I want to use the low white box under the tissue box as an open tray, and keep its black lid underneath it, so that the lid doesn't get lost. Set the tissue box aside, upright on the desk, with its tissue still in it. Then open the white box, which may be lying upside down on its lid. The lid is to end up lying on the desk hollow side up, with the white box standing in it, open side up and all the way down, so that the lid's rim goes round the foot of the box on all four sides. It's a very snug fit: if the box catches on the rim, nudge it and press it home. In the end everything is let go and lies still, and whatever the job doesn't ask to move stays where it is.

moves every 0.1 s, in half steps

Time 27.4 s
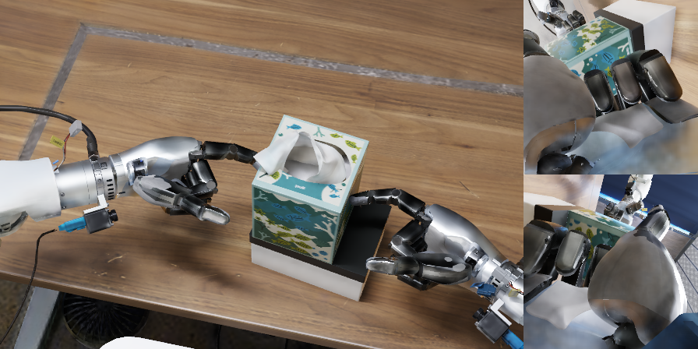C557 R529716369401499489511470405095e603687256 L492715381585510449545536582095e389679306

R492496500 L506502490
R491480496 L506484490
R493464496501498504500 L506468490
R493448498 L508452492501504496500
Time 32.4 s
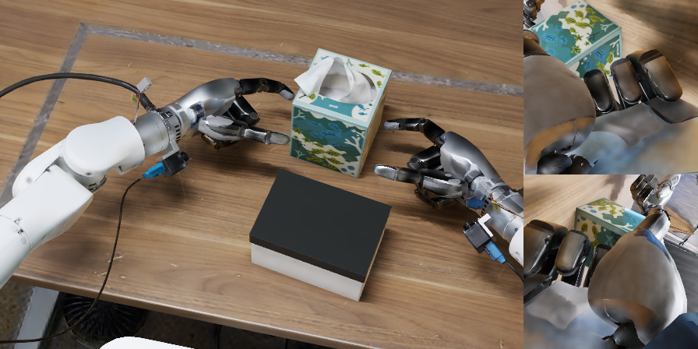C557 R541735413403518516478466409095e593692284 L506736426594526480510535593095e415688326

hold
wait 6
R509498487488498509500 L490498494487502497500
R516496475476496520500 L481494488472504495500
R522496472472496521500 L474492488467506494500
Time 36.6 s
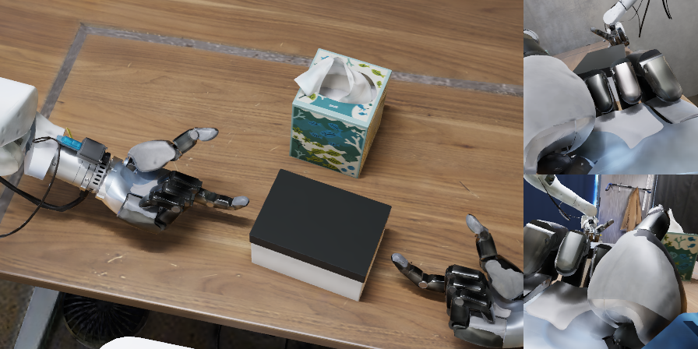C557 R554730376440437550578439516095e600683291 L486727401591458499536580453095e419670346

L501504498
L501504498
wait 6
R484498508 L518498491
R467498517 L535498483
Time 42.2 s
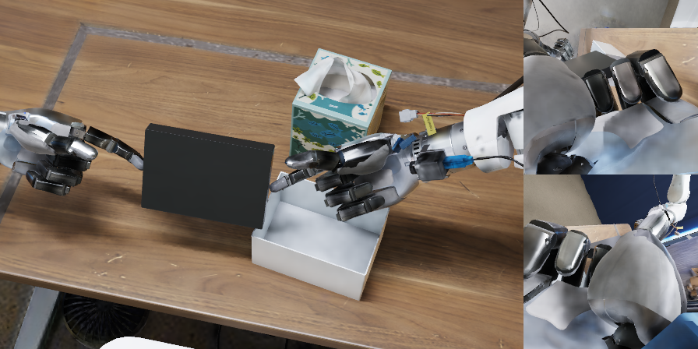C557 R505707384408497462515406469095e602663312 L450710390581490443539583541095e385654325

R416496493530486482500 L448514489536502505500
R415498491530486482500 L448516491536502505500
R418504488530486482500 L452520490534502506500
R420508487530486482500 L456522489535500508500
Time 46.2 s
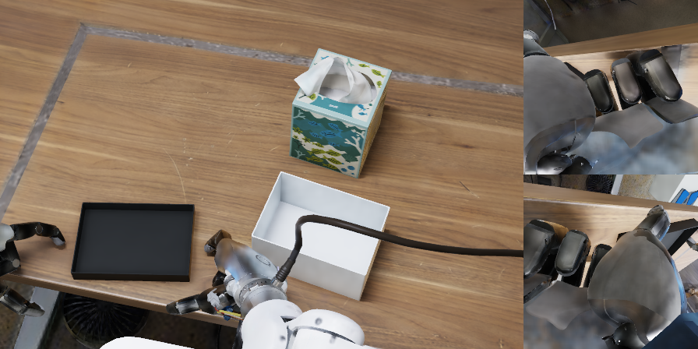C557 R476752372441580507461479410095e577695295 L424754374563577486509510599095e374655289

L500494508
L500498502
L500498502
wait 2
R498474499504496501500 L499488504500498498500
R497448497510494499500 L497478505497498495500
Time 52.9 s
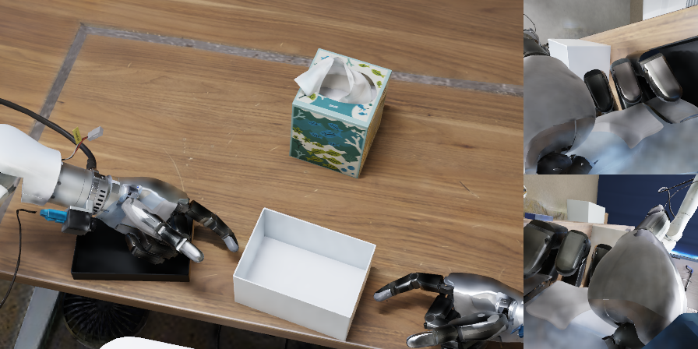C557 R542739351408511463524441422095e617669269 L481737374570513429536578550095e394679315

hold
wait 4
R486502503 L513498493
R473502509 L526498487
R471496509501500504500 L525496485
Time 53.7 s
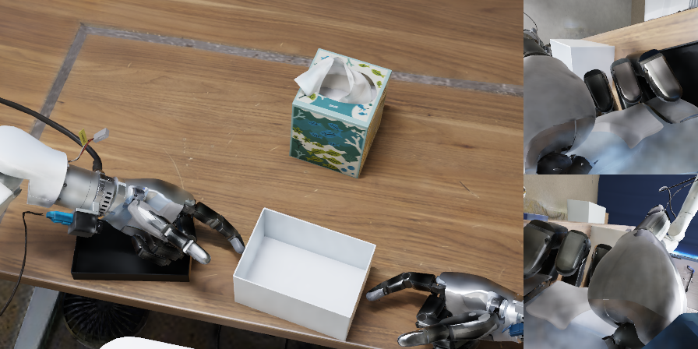C557 R538739352408511463524441423095e617670269 L484736373570513429537578550095e394680314

R479494507 L519496487
R486494503 L514496488498502499500
R486490503501498504500 L513494486
R486490502 L511494487
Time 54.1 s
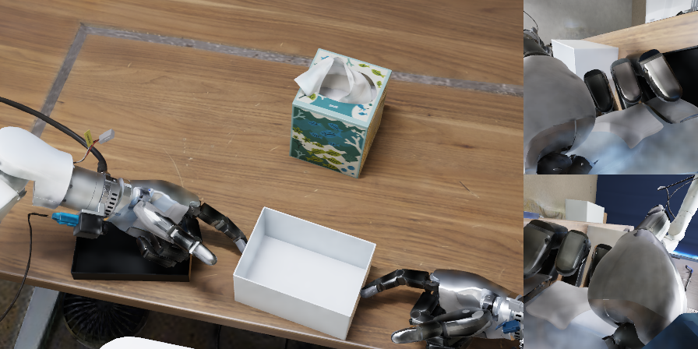C557 R537739353408511463524441423095e616670270 L485736372570513430536579550095e394679314

R488488501 L511492487
R488468501503498505500 L511472485499504494500
R490450501504498507500 L511452485498502492500
R490440502504498507500 L509442487498502492500
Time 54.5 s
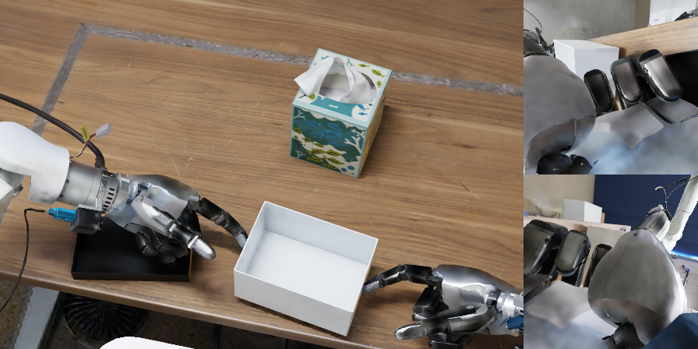C557 R538735353408509463525442422095e617669269 L485731372571511430537578550095e392678313

R490438502504496507500 L509444487498502492500
R488458501504496507500 L509464487499504494500
R486476503503498505500 L509484487
R486486502 L509494485
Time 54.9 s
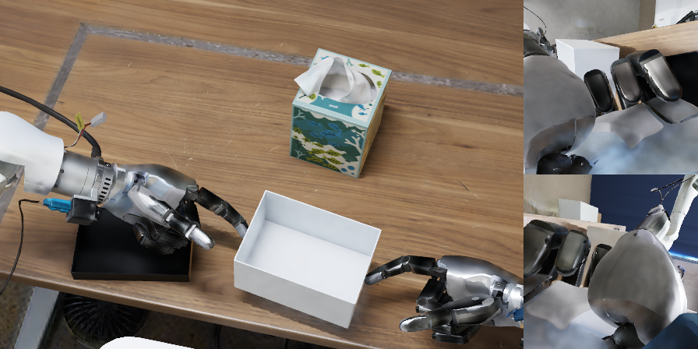C557 R538730353408508462527443422095e619666269 L485726372571510430538578550095e390676313

R486486502 L509494485
R486486502 L509494485
R486486502 L509494485
R486486502 L509494485
R488486501 L509494485
R479474505500498508500 L499484488495502497500
R469462510499498511500 L487472491493500498500
R451458517499496511500 L468468496493496498500
R439460522497494513500 L454468497491496498500
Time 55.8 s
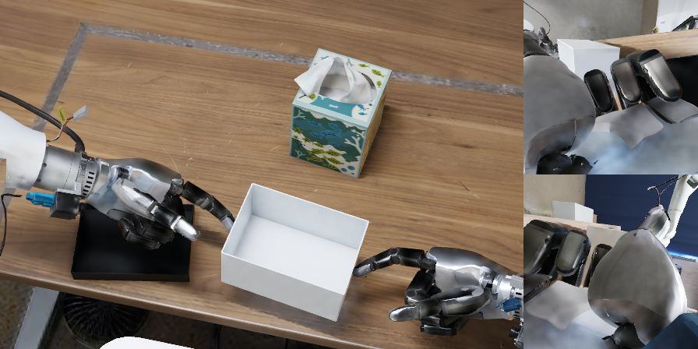C557 R533726355408503461530442424095e618667271 L480721373573507432537580548095e388673312

R428468526495496514500 L442478500489494499500
R423478530495496512500 L438484501489494499500
R434484523496496509500 L450492498492496500500
R434484525496498509500 L452490500492496500500
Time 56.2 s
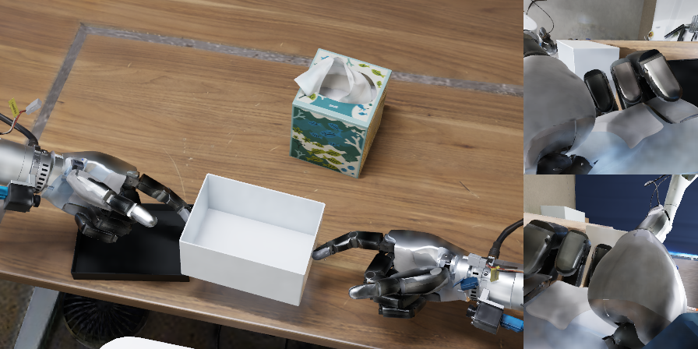C557 R521724360409497459534440428095e614673277 L467719375577505436533583545095e384668310

R428486526494498510500 L446486499489494499500
R433484521496496509500 L452488500492494500500
R433484521496496509500 L452488500494494500500
R426484525494498508500 L447486501492494500500
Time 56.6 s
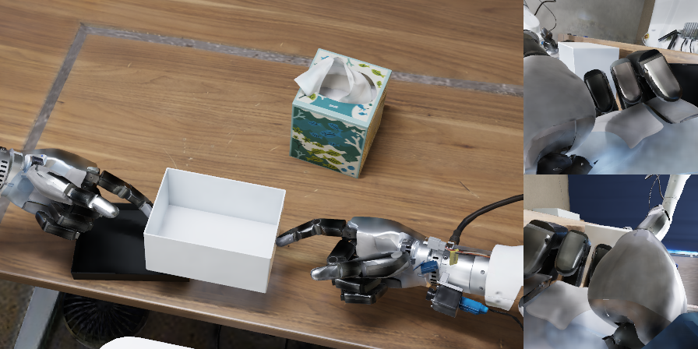C557 R509724365409492459537438431095e609678283 L455718377580503441528586543095e381664308

R431484522494498508500 L453488502492494500500
R433482519494496508500 L455486503492494500500
R425484521494496508500 L449486503492492500500
R431484520494496508500 L453486504494492500500
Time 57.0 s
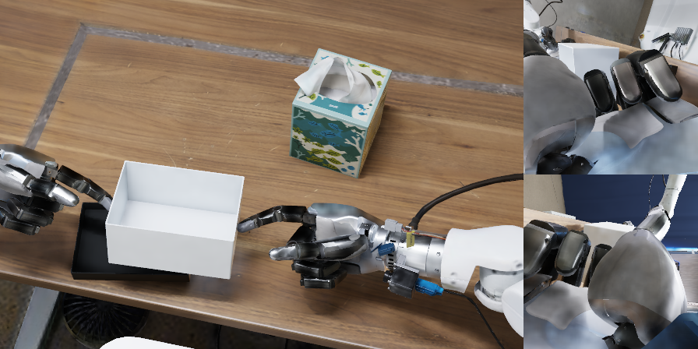C557 R498723370410487459539436434095e603682289 L443716379584502446523589540095e379660308

R434484517493496506500 L457488501493492498500
R434484517495496503500 L459488502493494498500
R439484511495496503500 L464488503494496500500
R451484508495498505500e470514518 L476488502496496499500
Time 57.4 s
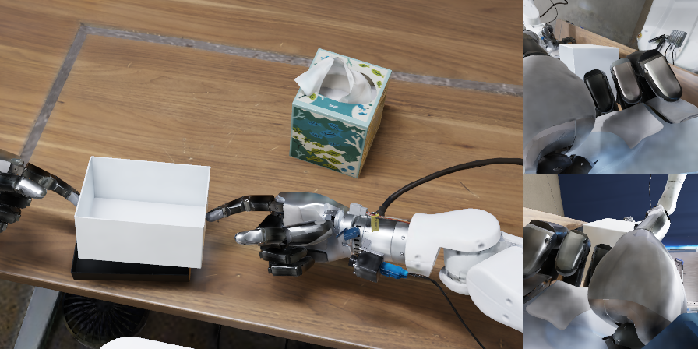C557 R488723375410485459540433437095e597684295 L434715381587501451520590538095e378657307

R458492505e472514513 L483496498498496499500
R463496501499498502500 L489500497498496499500
R467496500 L493502498
R469494500499496502500 L496500499499498496500
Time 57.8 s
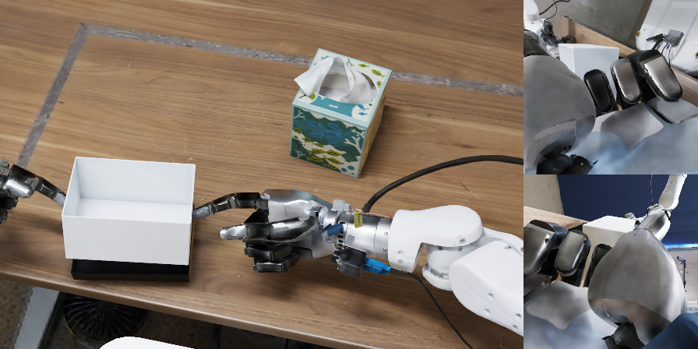C557 R484724376410485460539432438095e594685297 L430716381589501454518591537095e378657307

R470494497 L498500499499498496500
R472496497 L499500496497498497500
R472494497499496502500 L500500498
R472494497 L500500498499498496500
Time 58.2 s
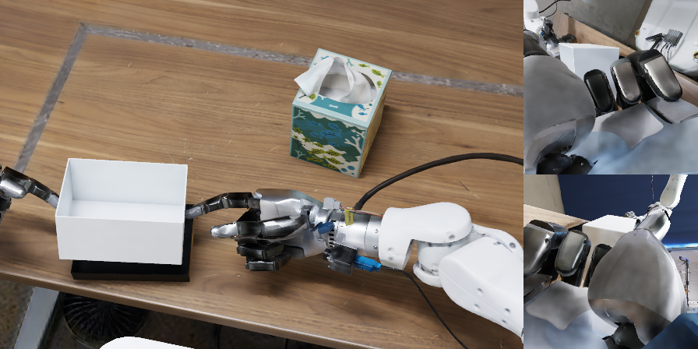C557 R481725377410485460539431439095e591686299 L428718381590501456517592536095e378657307

R478490493 L503498497
R481488490 L507496496
R483486492 L510494498
R483486492 L510494498
R483486492 L510494498
R483486492 L510494498
R483486492 L510494498
R483486492 L510494498
R483490490 L513494501
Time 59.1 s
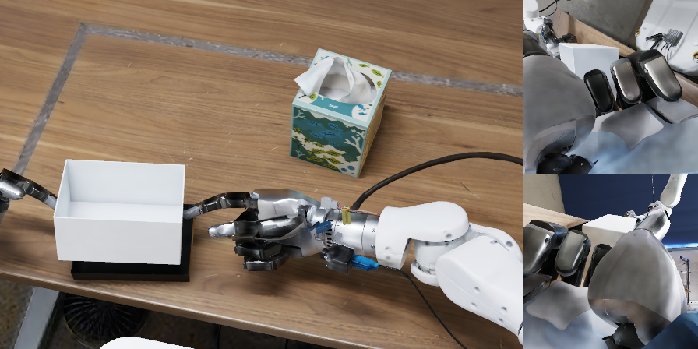C557 R481726378410485460539431439095e591686299 L428718381590501457517592536095e378657306

R484492487 L514496505501500496500
R482500488502496501500 L513506503
R481508488 L512516497
R481512490500496502500 L513522495499498496500
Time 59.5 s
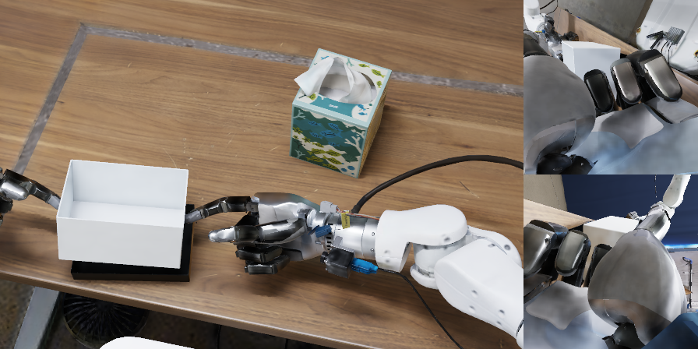C557 R481729378409487460537430439095e590686300 L428720382591500458517591537095e379659307

R481512490500498502500 L513522495
R486500495500496500500 L519512501501498496500
R493488504 L525502508
R499480511502496501500 L530494511
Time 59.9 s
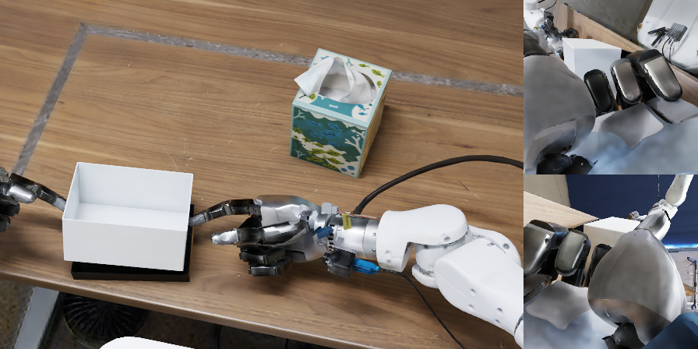C557 R482731379409489460536429439095e589686301 L430723384592500460516591538095e379661307

R501482510 L532494511500500494500
R495484503502498501500 L526500506502500493500
R489488499504496499500 L520506499503502495500
R484486494506496499500 L515512494505502497500
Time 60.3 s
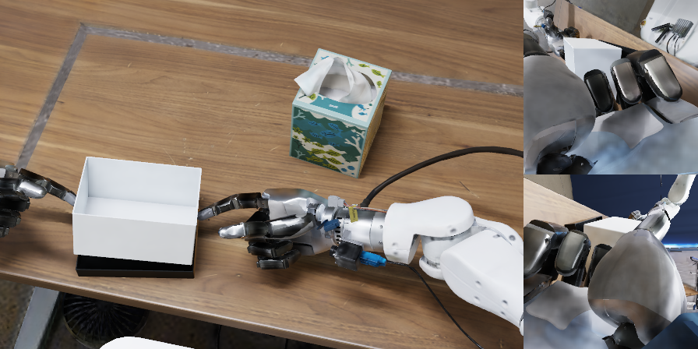C557 R484732381409492460534429438095e590685302 L432724386592500461517590540095e380663307

R482484492508496500500 L511516493507502496500
R480488487510494499500 L510518489509502496500
R480490487513494501500 L510518489511502495500
R482496484518496499500 L511518485516504496500
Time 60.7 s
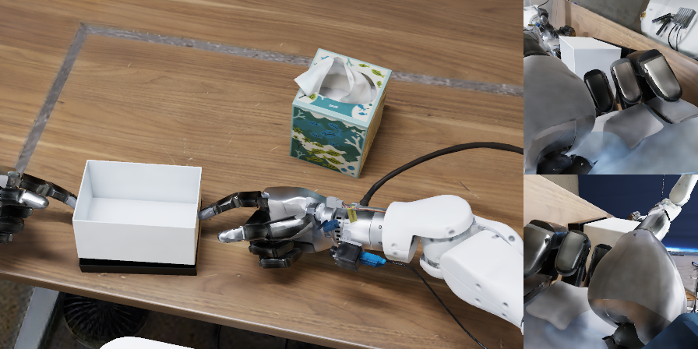C557 R484733381409499459531433433095e591685301 L432728385592502461518587547095e381666305

R481500480522496498500 L512518482519504495500
R480504478518496499500 L512518482517504496500
R481502480515496500500 L513516484516504496500
R481502482512496499500 L514512490512502497500e500502492
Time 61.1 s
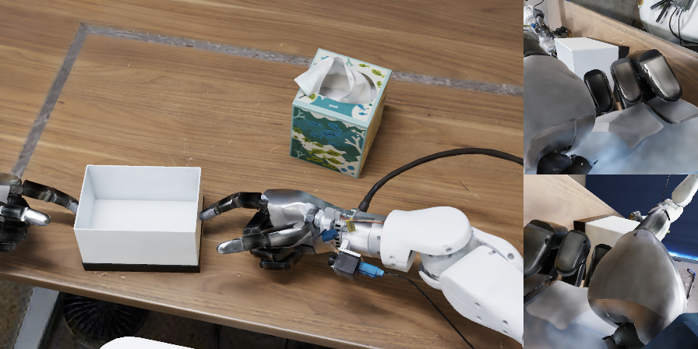C557 R484736380409508459529441425095e592686299 L432732384592506461518580557095e381669302

R483504484510496498500 L516512492510502498500e499502494
R482504486506496499500 L516514490506504500500
R482502488 L515514494
R483502490502496501500 L517512494501502498500
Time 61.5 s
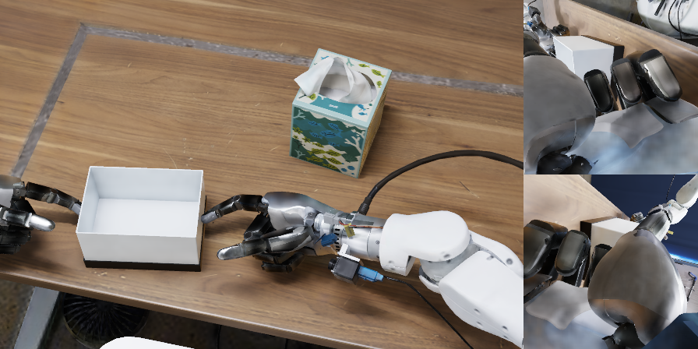C557 R485738380409512459527443422095e592686299 L433735384592509462518578560095e382669302

R482502494502498501500 L516510496
R480504495502498500500 L516512498502502500500
R480504495 L518512498
R481500490 L517508494
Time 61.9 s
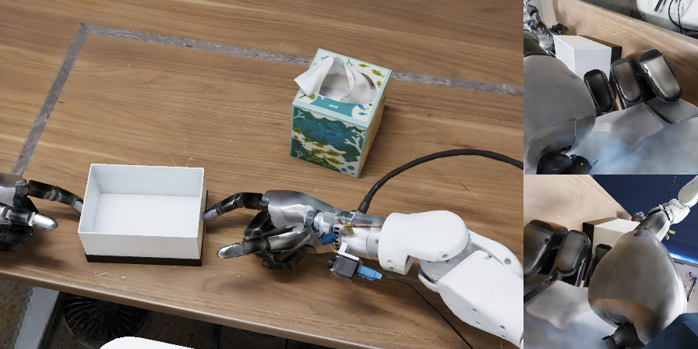C557 R485739381409513460526444421095e591686299 L433736385592510462517577562095e382670302

R481500488 L516508490
R480500487 L515508488
R482500486 L515508488
R482500486 L515508488
R482500486 L515508488
R482500486 L515508488
R482500486 L515508488
R489500490 L508504492500502498500
R496502493500498500500 L503502495
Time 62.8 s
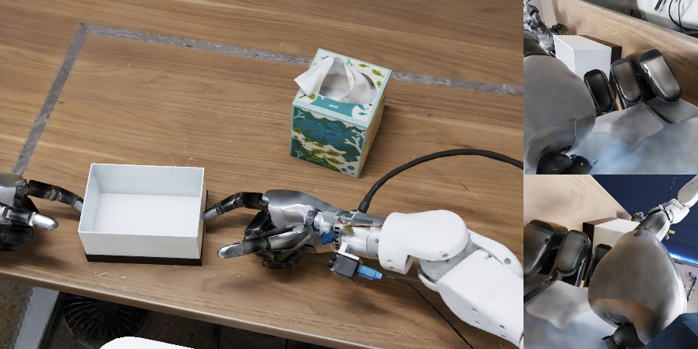C557 R485739381409513460527444421095e591686299 L433736385592510462517577562095e382670302

R507502496 L493500498498500500500
R518502498498500500500 L484500500
R537492501500506502500 L463490501502496500500
R547482505502512501500 L452482506505492497500
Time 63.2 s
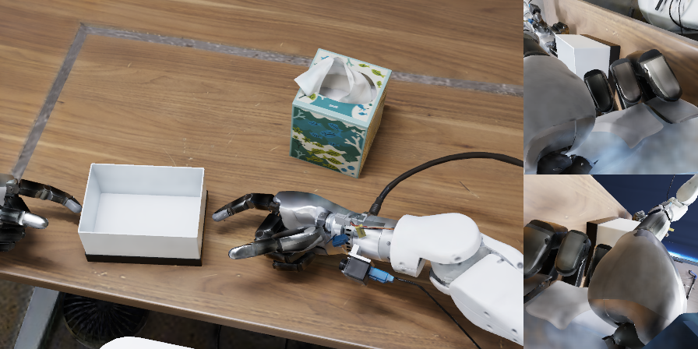C557 R490738381408513462525444421095e594685296 L429735385593509464517576563095e382670302

R533480502502510501500 L458484505506492499500
R523456502503520505500 L465466507511482495500
R529436507506532509500 L464442511516472490500
R516454500505520505500 L477464500511484493500
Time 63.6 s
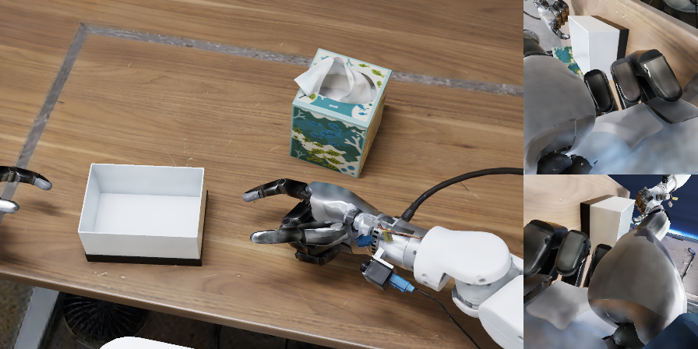C557 R497730383403511478513447416095e602683288 L422727387597506477512570570095e379667295

R496480493 L493490496
R495494497 Le496492501
Le496490501
hold
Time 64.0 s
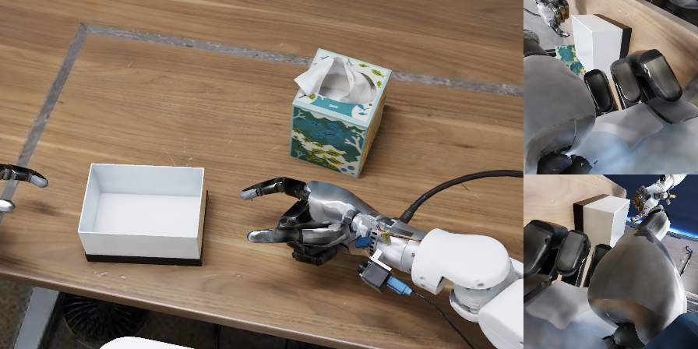C557 R496729382403511479513448415095e602683287 L422726387597505478513569571095e378666294

R502502501 L500504498
hold
hold
hold
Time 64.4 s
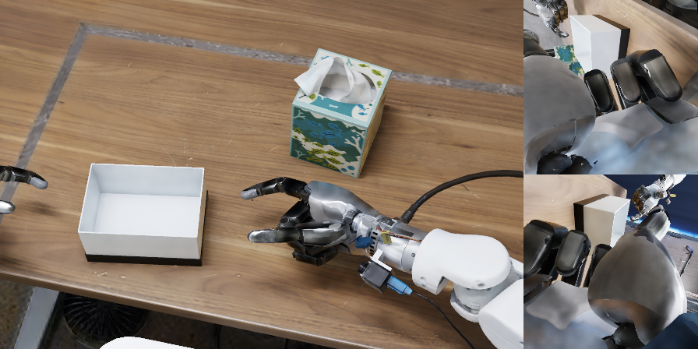C557 R496729382403511479513448416095e602683287 L422726387597506478512569571095e378666294

hold
hold
hold
hold
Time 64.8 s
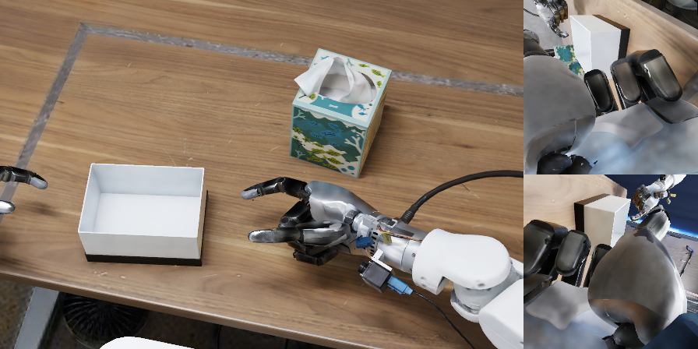C557 R496729382403511479513448416095e602683287 L422726387597506478512569571095e378666294

hold
hold
hold
hold
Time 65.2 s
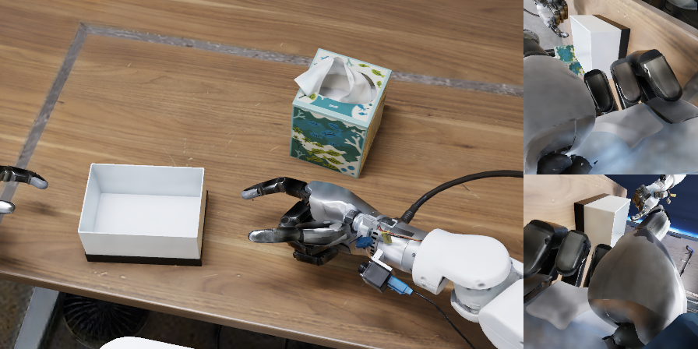C557 R496729382403511479513448415095e602683287 L422726387597506478512569571095e378666294

hold
hold
hold
hold
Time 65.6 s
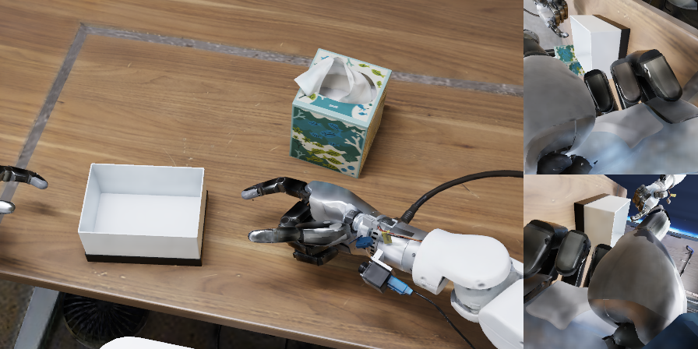C557 R496729382403511479513448415095e602683287 L422726387597506478512569571095e378666294

done
